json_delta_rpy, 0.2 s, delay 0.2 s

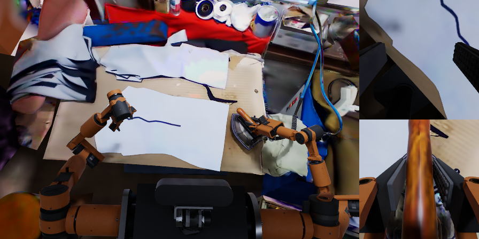R 495 -316 142, 52 39 -76, 60 -80 0, 31. L 432 290 231, 7 9 -99, 76 -65 -1, 72. Camera -29 24 1380, 39 1 -92, 2 -100 0

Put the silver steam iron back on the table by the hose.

{"right": {"position": {"x": 0.1, "y": 0.7, "z": -11.3}, "grip": 0.00}, "left": {"grip": 1.00}}
